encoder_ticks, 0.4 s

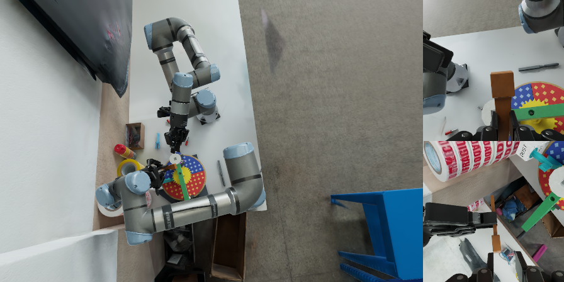R joints -3 -38 -127 -54 64 136, 269 -27 463, 48 67 -57, -66 -15 -73, 27. L joints -102 -102 -66 -139 73 -170, 344 20 411, -62 -18 -77, 16 93 -34, 15. Camera 219 244 1429, -11 -24 -96, -91 42 0
2009,1612,609,1428,2775,3598,27,893,892,1299,462,2876,114,15

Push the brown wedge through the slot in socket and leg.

2009,1605,608,1447,2778,3574,27,893,892,1299,462,2876,114,0
